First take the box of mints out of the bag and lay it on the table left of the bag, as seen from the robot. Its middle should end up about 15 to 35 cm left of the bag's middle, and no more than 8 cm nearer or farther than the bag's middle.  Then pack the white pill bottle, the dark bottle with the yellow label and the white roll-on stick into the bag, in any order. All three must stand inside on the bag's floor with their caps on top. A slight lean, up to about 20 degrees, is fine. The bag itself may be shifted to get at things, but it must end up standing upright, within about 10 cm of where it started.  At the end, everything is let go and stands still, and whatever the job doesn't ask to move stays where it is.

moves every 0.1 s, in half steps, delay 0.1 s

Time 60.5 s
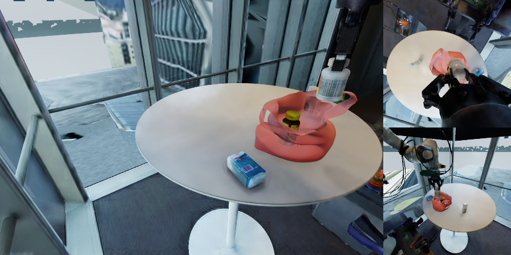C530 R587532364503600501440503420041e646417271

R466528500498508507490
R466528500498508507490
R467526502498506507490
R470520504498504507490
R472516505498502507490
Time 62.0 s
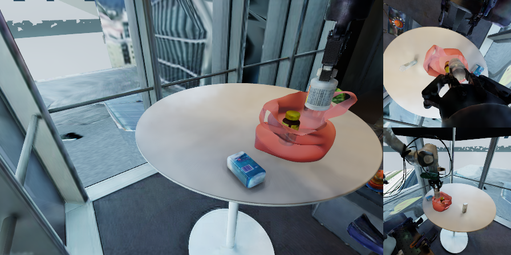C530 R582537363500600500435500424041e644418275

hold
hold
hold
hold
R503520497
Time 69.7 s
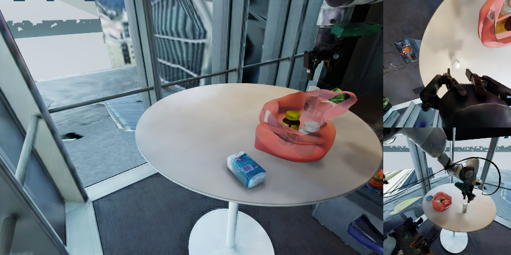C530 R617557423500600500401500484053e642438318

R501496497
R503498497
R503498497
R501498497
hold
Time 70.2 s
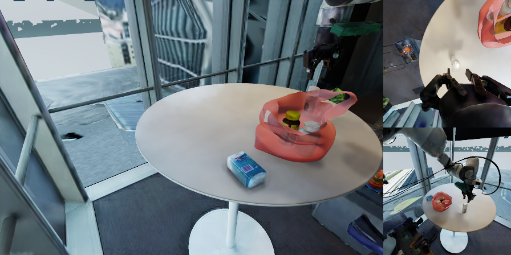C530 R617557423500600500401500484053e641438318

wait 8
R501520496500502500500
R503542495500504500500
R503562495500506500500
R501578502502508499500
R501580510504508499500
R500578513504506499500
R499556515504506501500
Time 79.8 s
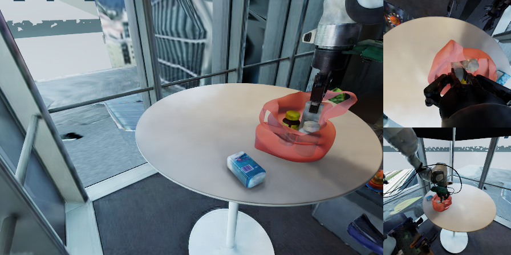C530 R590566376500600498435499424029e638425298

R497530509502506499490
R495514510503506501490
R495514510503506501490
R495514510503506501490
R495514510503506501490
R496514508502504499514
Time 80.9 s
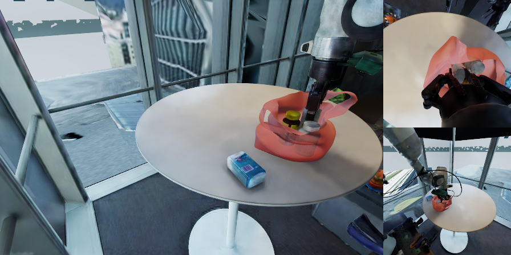C530 R590572377500600499433499426043e637428303

R499470503
R503450501
R503416497
R505386490
R506360486497500499510
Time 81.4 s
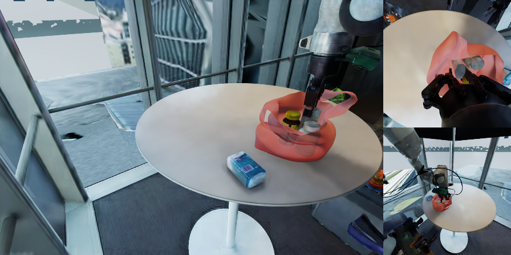C530 R589566380500600501433501426043e637426299

R504346480496500499510
R504360473496498501525
R503382472494496502517
R503426472494496502515
R502460472494496502506
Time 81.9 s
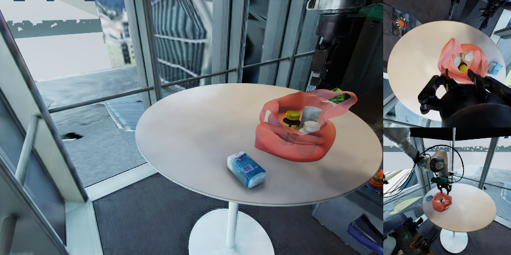C530 R590543380501600502432503427070e641421288

R500484475492496502500
R498494475492496502500
R498496475492496502500
R499494477492496502500
R500494481494496502500
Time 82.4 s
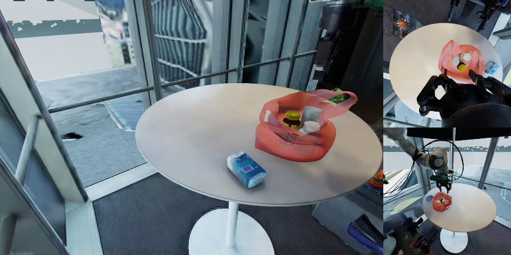C530 R590542379501600500432501426070e642420286

R502492487
R504492492
R505494496
R506496498
R506500500
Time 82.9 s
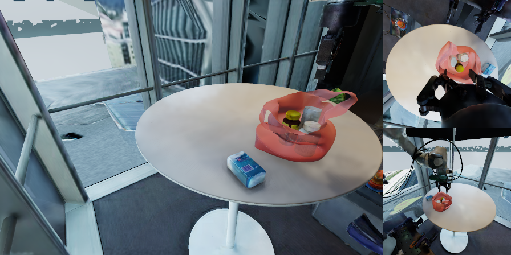C530 R589541377500600499433499425070e642420285

R504502499
R502504499
hold
hold
hold
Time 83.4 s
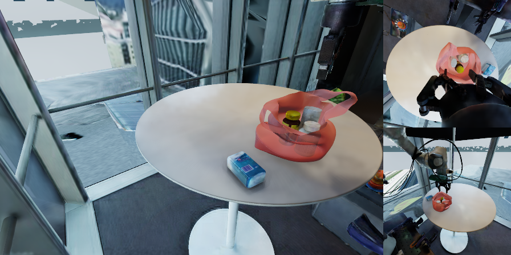C530 R590541377501600499433499426070e642420285

hold
hold
hold
hold
hold
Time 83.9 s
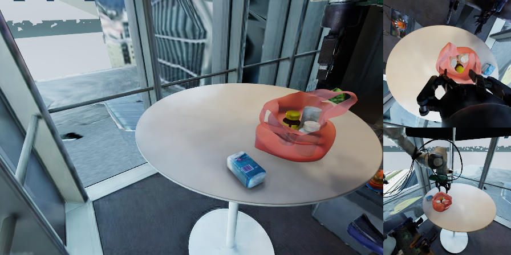C530 R590541377501600499433499426070e642420285

hold
hold
hold
hold
hold
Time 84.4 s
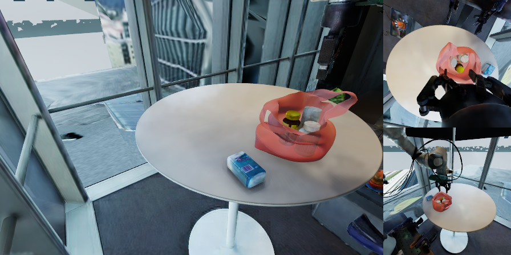C530 R590541377500600499433499426070e642420285

done
